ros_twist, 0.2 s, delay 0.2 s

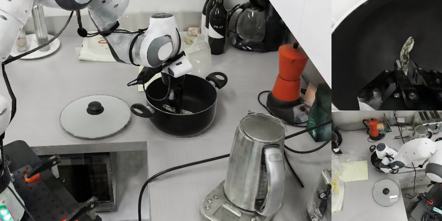R 670 85 41, 9 -15 -98, 81 58 -1, 21. Camera -119 -788 911, 51 62 -60, 77 -64 0

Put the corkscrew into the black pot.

twist: {linear: {x: 0.003, y: 0.002, z: 0.003}, angular: {x: 0.01, y: -0.01, z: -0.01}}
gripper: {position: 0.042}
